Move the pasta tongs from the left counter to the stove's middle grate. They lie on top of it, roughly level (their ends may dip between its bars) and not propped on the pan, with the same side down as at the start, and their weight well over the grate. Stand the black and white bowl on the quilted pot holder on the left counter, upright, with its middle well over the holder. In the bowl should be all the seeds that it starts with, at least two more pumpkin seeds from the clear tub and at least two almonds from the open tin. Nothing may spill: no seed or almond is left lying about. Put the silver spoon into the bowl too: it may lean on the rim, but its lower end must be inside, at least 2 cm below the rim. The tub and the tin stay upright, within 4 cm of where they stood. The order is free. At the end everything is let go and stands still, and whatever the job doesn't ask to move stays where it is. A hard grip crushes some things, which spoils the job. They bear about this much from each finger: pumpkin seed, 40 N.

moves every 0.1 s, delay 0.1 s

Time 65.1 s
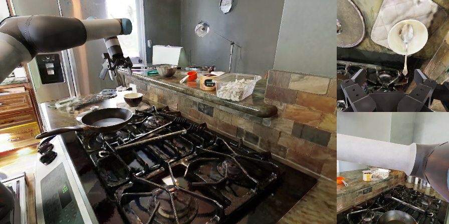C520 R440548523533588466571500570085

done
